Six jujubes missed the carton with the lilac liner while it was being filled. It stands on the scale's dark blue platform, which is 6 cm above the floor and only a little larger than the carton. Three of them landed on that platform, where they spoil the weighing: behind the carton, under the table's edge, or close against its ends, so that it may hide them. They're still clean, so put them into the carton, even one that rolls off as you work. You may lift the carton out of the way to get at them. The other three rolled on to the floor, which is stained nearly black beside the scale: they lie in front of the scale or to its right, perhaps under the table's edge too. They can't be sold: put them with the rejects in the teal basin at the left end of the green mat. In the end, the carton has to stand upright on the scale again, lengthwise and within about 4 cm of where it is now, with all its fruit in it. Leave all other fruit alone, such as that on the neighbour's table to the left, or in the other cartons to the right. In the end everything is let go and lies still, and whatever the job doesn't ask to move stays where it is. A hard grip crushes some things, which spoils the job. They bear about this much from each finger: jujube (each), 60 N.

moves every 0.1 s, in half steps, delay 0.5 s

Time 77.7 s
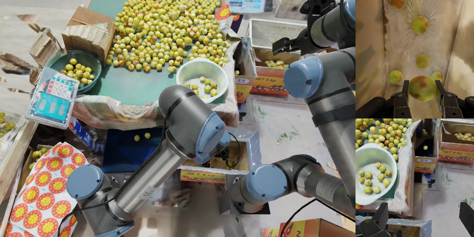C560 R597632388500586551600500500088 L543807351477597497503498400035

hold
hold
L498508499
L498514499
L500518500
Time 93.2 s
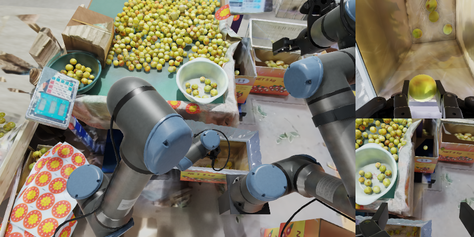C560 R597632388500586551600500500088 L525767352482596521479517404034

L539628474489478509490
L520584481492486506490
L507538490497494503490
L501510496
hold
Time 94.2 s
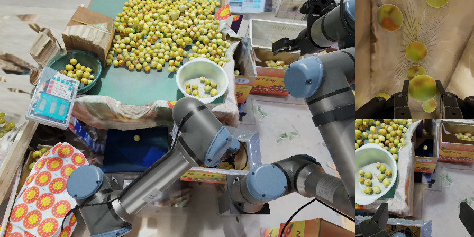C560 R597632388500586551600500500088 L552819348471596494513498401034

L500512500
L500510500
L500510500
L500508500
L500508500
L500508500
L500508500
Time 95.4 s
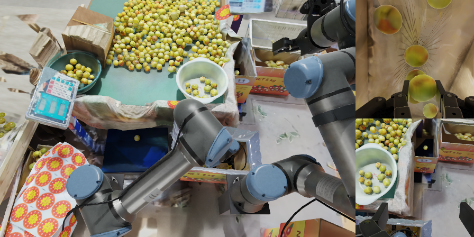C560 R597632388500586551600500500088 L552823348471596494513498401034

L502506501
L500506500
L498506499
L500506500
L500506500500500500514
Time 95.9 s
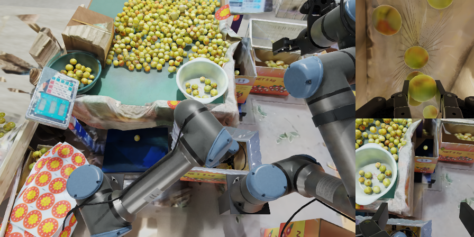C560 R597632388500586551600500500088 L552824348471596494513498401034

L499502502500500500511
L500502500500500500511
L500500500500500500505
hold
hold
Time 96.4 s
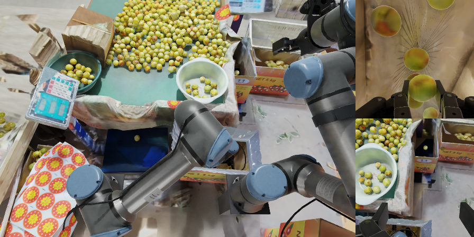C560 R597632388500586551600500500088 L552826348471596494513498401034

hold
hold
hold
hold
hold
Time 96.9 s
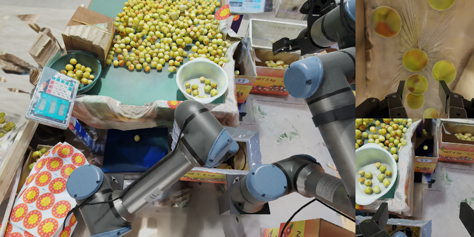C560 R597632388500586551600500500088 L552826348471596494513498401045

hold
hold
hold
hold
L499488504
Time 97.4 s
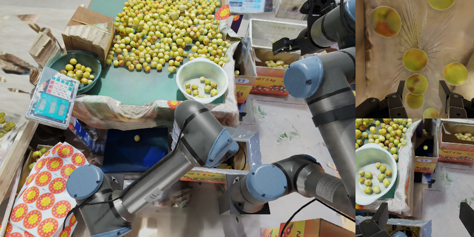C560 R597632388500586551600500500088 L552826348471596494513498401045

L491456508501506496500
L481410515504512493500
L467366520507518490500
L451336519509522490500
L432320512512526489500
L416316501513526489500
L403324489513526489500
L395342481513526491500
L395366474514524494500
L404396471512520495500
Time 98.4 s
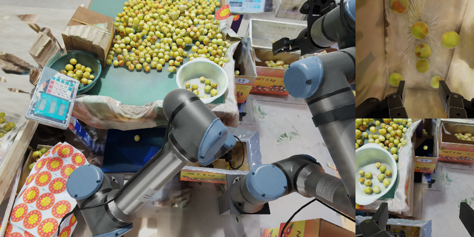C560 R597632388500586551600500500088 L544801351476597502501502400045

L424424474509516496500
L453456482507510498500
L481480495504504499500
L496496499
hold
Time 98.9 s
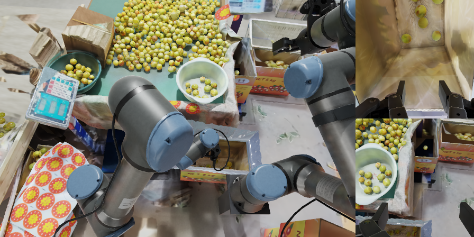C560 R597632388500586551600500500088 L521764347485598516481513403045

hold
hold
L484516512498500501500
L438562536491500508500
L376616556483500516500
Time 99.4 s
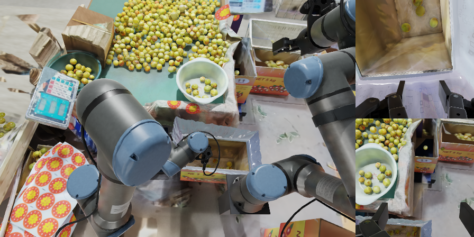C560 R597632388500586551600500500088 L513757344487597520476517404045

L329648551474500520500
L314646524470500517500
L337618497472500511500
L388576485480500505500
L451532490491500502500
L489508495
hold
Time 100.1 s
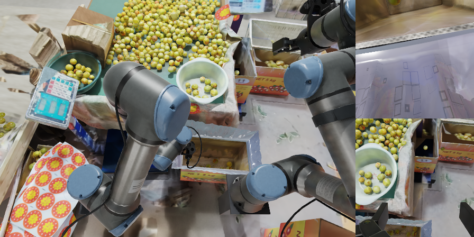C560 R597632388500586551600500500088 L490777352478597509475504403045

hold
hold
hold
L491510524503504503500
L472536584515516515500
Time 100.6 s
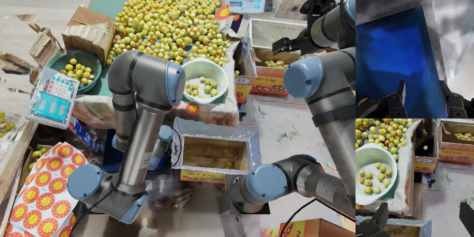C560 R597632388500586551600500500088 L472789351475597499475492403045

L442568652525532528500
L414588686532540542500
L397590670530538548500
L400574625524528546500
L426550568515518533500
L463522527506508516500
L490506506
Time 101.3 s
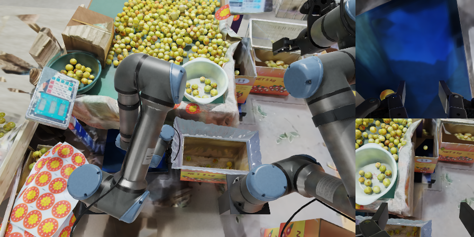C560 R597632388500586551600500500088 L466797369465593513463499407045

hold
hold
hold
L494508507500500500515
L488518511500500500515
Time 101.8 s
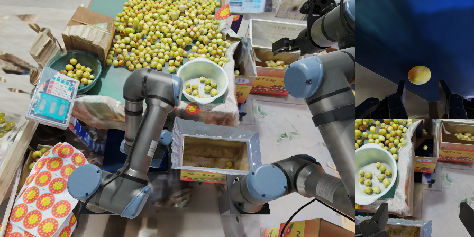C560 R597632388500586551600500500088 L450810390446577533447500415045

L487522511500498500514
L487522509
L488520507
L485522508
L486520506
L488518507
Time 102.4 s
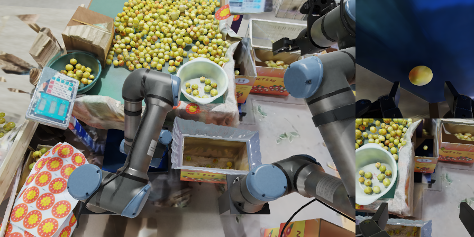C560 R597632388500586551600500500088 L448811392446577533448500415060

L490516506
L490514506
L491514504
L491512504
L496510501
